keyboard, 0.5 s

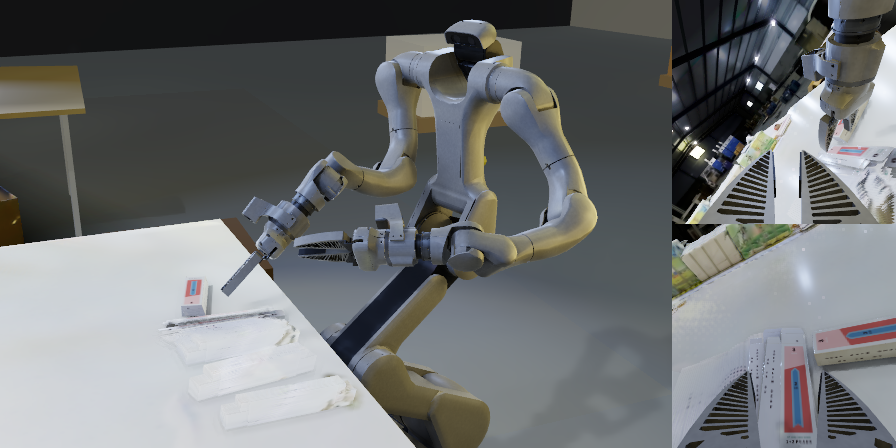R -244 737 1594, -65 65 -39, -17 38 91, 81. L -68 598 1495, -97 10 21, 21 79 57, 29. Base. Camera 816, 0 34 94, 100 0 0

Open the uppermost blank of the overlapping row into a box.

R> a14 f13 s2 i1 l2 z2
